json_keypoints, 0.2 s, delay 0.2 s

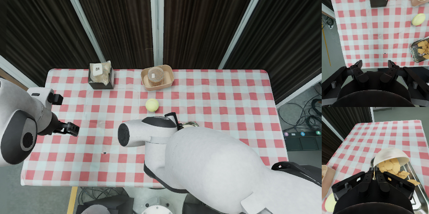R 416 -53 92, 35 -56 -75, -92 -35 -17, 4. L 306 361 247, 0 0 -100, 5 -100 0, 84. Camera 177 -2 897, 37 5 -93, 11 -99 -1
{"right": {"points": [373.7, 13.8, 182.5, 426.8, -49.1, 94.4, 404.7, -57.4, 90.3]}, "left": {"points": [306.2, 360.3, 367.2, 308.8, 308.9, 247.1, 303.8, 412.5, 247.4]}}

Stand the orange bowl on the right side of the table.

{"right": {"points": [398.4, -56.0, 227.9, 430.3, -84.6, 115.4, 411.2, -90.3, 113.2]}, "left": {"points": [306.0, 360.5, 367.1, 308.6, 309.1, 246.9, 303.5, 412.6, 247.3]}}
